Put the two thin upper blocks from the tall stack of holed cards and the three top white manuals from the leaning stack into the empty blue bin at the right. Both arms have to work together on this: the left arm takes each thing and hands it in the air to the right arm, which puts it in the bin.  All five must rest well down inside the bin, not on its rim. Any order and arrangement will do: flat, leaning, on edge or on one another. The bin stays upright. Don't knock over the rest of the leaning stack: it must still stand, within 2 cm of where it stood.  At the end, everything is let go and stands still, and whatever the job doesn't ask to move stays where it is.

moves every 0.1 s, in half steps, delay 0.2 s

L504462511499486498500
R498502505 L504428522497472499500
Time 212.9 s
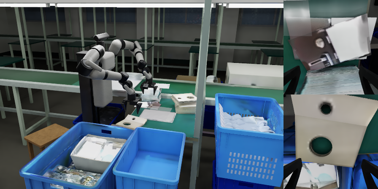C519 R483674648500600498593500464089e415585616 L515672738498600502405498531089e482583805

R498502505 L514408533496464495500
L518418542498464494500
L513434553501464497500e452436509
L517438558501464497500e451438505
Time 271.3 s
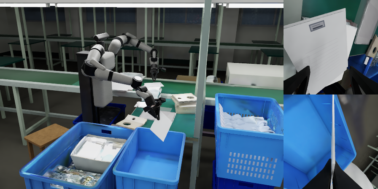C519 R525654577541582460558442443002e425586616 L529656785500579439500439421060e466568812

L511494462496502501507
L511494462
L511494462
L511494462497500499500
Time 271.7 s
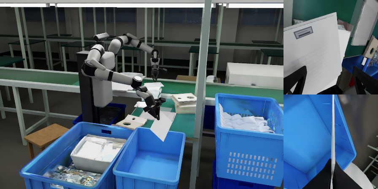C519 R525654577541582460558442443002e425586616 L531656780499578438500438422070e468569811

L508494465
L509494467497502499511
L510496464497502499511
L511496460496502501507
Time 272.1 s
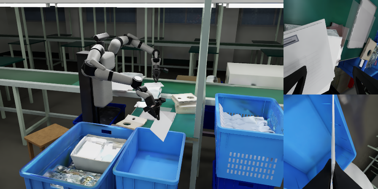C519 R525654577541582460558442443002e425586616 L533655775500578437500437422074e469570810

L513496459
L511496460
L510496464497500499500
L509494471
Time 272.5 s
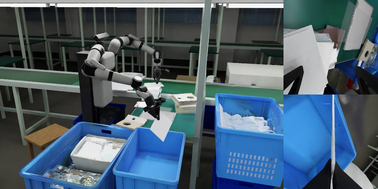C519 R525654577541582460558442443002e425586616 L535655768499577436500436423080e472571810

L510494471497500499510
L508496465498500501510
L511496460498502501507
L510496462
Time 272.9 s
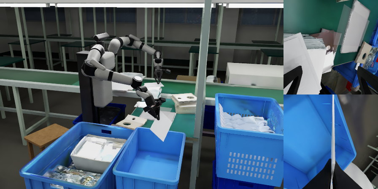C519 R525654577541582460558442443002e425586616 L538654764501576436500436424088e473572809

L510496462496500501500
L513496465
L509496471
L503510480
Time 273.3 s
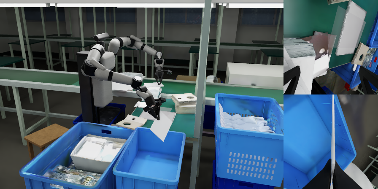C519 R525654577541582460558442443002e425586616 L540654758501576435501435424089e476573807

L500522489
L497520492
L493520498
L494520502
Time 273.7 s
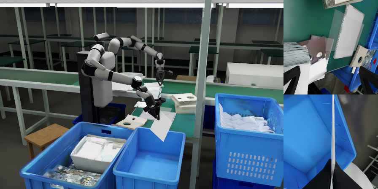C519 R525654577541582460558442443002e425586616 L541655756501575434500434425089e477574807

L494516507
L491510510
L489504517
L484502525
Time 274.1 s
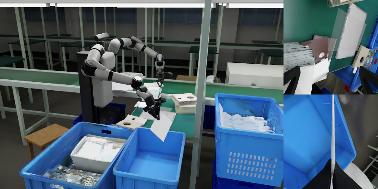C519 R525654577541582460558442443002e425586616 L540657756501575434500434425089e477575807

L482502532
L479500531
L480500527
L479500525
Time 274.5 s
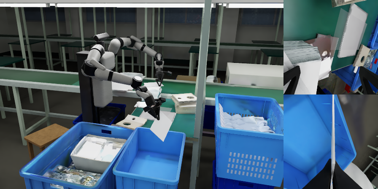C519 R525654577541582460558442443002e425586616 L539657762502575434500434425089e475574808

L479500525
L480500522
L482496521
L482490520
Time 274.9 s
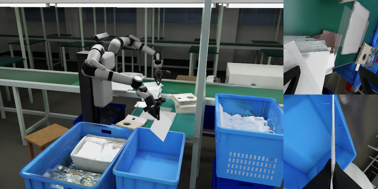C519 R525654577541582460558442443002e425586616 L537656768502575434500434425089e472572809

L482488521
L485486523
L487486522
L486484520
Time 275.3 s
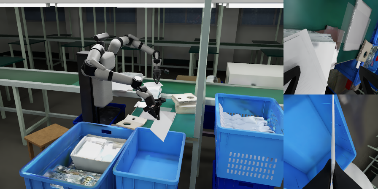C519 R525654577541582460558442443002e425586616 L534655773501576434501434424089e470570810

L488486515
L490490519499502498484
L490496519501502497484
L487500524502500499491
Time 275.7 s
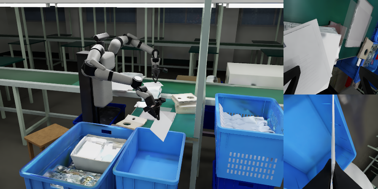C519 R525654577541582460558442443002e425586616 L532654777500576435501435424086e468569811

L485502523503500501500
L487502524
L487502524503500501500
L486506524503498501484
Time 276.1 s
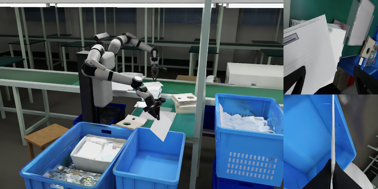C519 R525654577541582460558442443002e425586616 L530653782501577436500436423073e465568812

L486506526503498501484
L487506528503498501491
L486506526
L486506526503498501500
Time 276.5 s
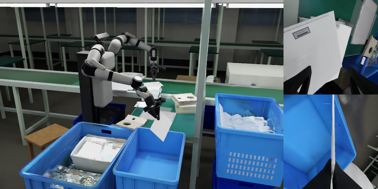C519 R525654577541582460558442443002e425586616 L528653787502578437500437422056e464567812

L487506524
L488506519503498501500
L490506519503500501484
L491506516503500501484
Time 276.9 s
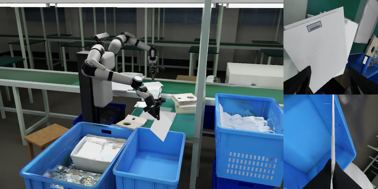C519 R525654577541582460558442443002e425586616 L526654792503578438501438422056e462566812

L492506514503500501491
L494504513
L492504514
L494504513
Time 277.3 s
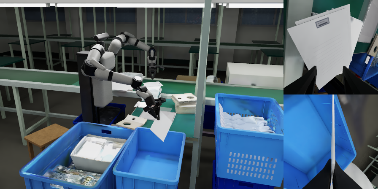C519 R525654577541582460558442443002e425586616 L525655795502579439501439421040e462566812

L493504511500498500500
L495504508
L493504509501498502500
L493504509
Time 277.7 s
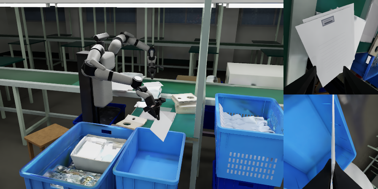C519 R525654577541582460558442443002e425586616 L525655797503580439502439420040e461565812

L491504510
L493504509503500501500
L493504509
L493504511
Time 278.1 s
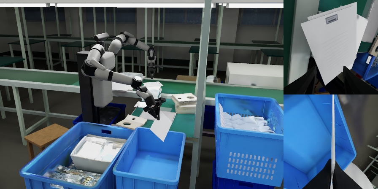C519 R525654577541582460558442443002e425586616 L524655798503580440502440420040e461565813

L491504512
L493504509
L495504504
L496504501
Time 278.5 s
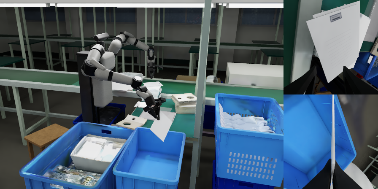C519 R525654577541582460558442443002e425586616 L523655800503580441502441420040e460565813

L496504500
L496504500
L496504500
hold
hold
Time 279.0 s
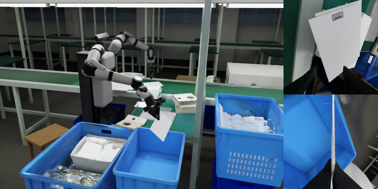C519 R525654577541582460558442443002e425586616 L523656801503580441502441420040e460565813

hold
R499512498 L500502500497498499500
R500524494500502500499 L500504500494496500500
R498532490 L496504501491496499500
R500532496500504500499 L498504501491496499500
R504526494 L498504501491496499500
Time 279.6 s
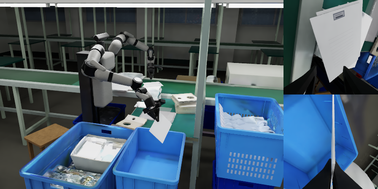C519 R524658575540582459558443442002e425587616 L522656801504579438503438421040e460565813

R505524492 L501504502491496499500
R500526489499504498499 L501506502491496499500
R502526493 L501504502491496499500
R504526494499504498498 L500504500491496499500
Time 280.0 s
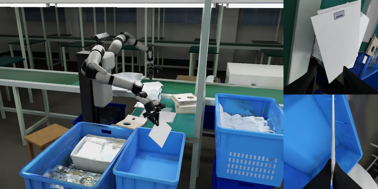C519 R524663574539582458557443441002e427591616 L522657801505575434504434425040e461566813

R504526492 L500504500491496499500
R504526492 L500506500490496497500
R502526493499502498499 L500506500490496497500
R504526492499504498499 L500504500491496499500
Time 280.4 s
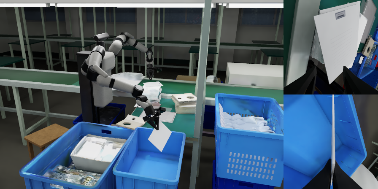C519 R523669573538582457555443439002e428594616 L522658802507572430505430429040e461567813

R504528494 L502502499491496499500
R504528492500502500499 L502502499489496498500
R504526492 L499504498489496500500
R504524492499502498499 L500506500491496499500
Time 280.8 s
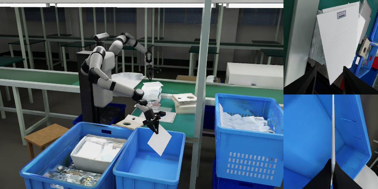C519 R523675571537582457554443438002e430598617 L521659802510566426506425434040e462567813

R504524494499504498499 L501504497490496497500
R504528494 L503504497490496497500
R504528494499502498499 L501504497491496499500
R502528493499502498498 L503504497489496500500
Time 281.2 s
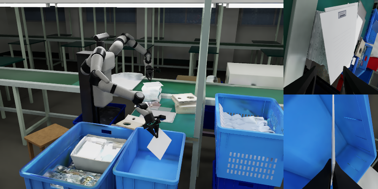C519 R523681570536582456552443437002e432602617 L521660803512562423507422438040e463568813

R502528493 L501506497489496500500
R504528492499502498499 L501506497490496497500
R504526494499504498499 L501504497490496497500
R505526496 L503504497489496500495
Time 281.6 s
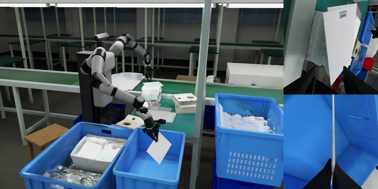C519 R522686568536582455551442436002e434606618 L520661803514558420508418443040e464570813

R505526496500502500499 L503506497489496500495
R504528492 L504506494489496498500
R504528494499502498499 L502506495489496498500
R503530497499502498499 L501506497491496499500
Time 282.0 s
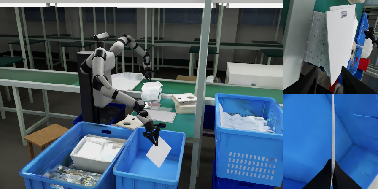C519 R522692567534582454550442435002e436610620 L520662803516552416509415448035e465571813

R503530497500502500499 L502506495491496499500
R502528495500504500499 L502506495489496498500
R505520496 L503506497490496497500
R506522500 L503508490493498498500
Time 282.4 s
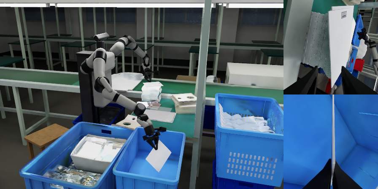C519 R522698565533582453548442434002e438614622 L520663803519547414509412454035e466573813

R504526500 L508508482493498498500
R502530499 L508510476493498498500
R503526501 L505510479494498500500
R500520511502500499526 L504508482496498501494
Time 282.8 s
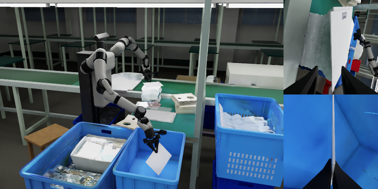C519 R522702565533582453547442433002e440617624 L520664802520544413509410457035e467574813

R495516517504500500526 L506506481498500501494
R492518518505500502520 L505506479
R491520522508500504524 L506504483
R484522521507500506522 L506502487
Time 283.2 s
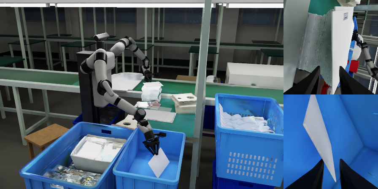C519 R522706567533583454548444433026e441619625 L521666799521543412510410458028e467575813

R484522521506500504513 L505500490
R486522520508500504523 L505498492499500498486
R486522520508500504522 L504500492499500498486
R486520520507500506514 L504500494499498498492
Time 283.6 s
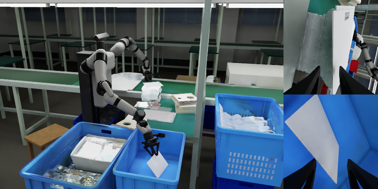C519 R520710570531585457549447431055e440620625 L521666798520543412510410459023e468575813

R491514516506500504500 L504498494499500498487
R497506510 L503498497500500500487
R500502506 L502498499500500500495
R501502504
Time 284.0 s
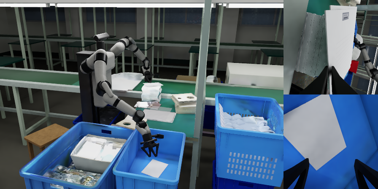C519 R518712572529587459550450430068e440620625 L521666797521542412510409459004e468575813

R501502504
hold
R495508508503500501522 L502490499
R489518517505500502522 L500480500
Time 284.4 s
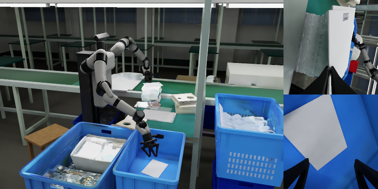C519 R518713572529587460551451429068e440621625 L521666797521542412510409459004e467575813

R488520519506500504513 L501476497
R481480518 L502454493
R483434517 L503436486
R492428503497500499494 L505446490
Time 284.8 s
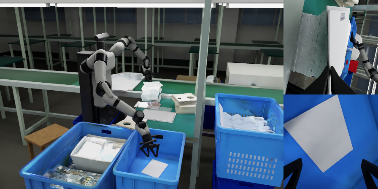C519 R515715577526589464552455427088e438619623 L521662796521543412510410459003e466573813

R499438481495502498494 L504468500
R498460488 L502484499
R494472500 L500484496
R495470504 L503482497
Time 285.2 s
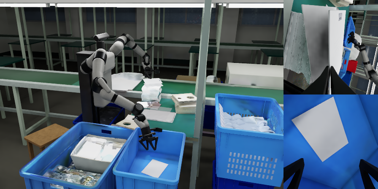C519 R515704578527589463551454427083e433613620 L521655795521543412510410459003e462569813

R496466500 L501480497
R500460494 L503480497
R500470494 L501484497
R497474499498500501494 L502490499
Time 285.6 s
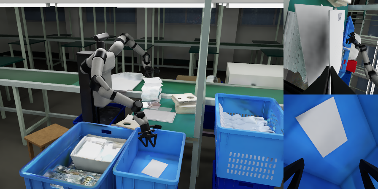C519 R514698579527589463551454427083e431609618 L521653795521543412510410459003e461568813

R496472501498500501494 L501494497
R498466501 L501494497
R497464497 L501494497
R497464497 L502494499
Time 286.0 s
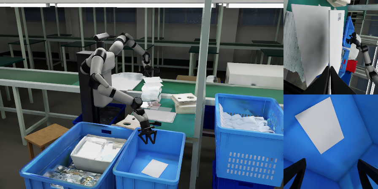C519 R514693580527589463552454428077e430605617 L521652794521543412510410458003e461567813

R496468500 L502496499
R498468501
R497468499
R499478496
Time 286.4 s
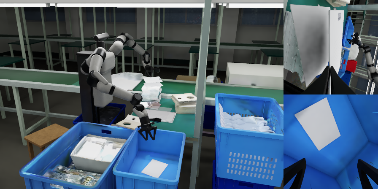C519 R513687580527589463552454428077e428602616 L521652794521543412510410458003e461567813

R499482496500500500493
R496482501500500500493
R496478500
R499476498
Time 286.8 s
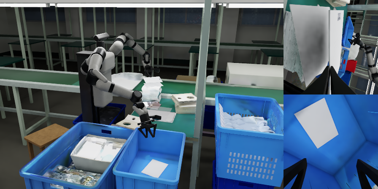C519 R513683580527589463552454428070e427599616 L521652794521543412510409459002e461567813

R499478496
R497482499
R498484501
R498486501
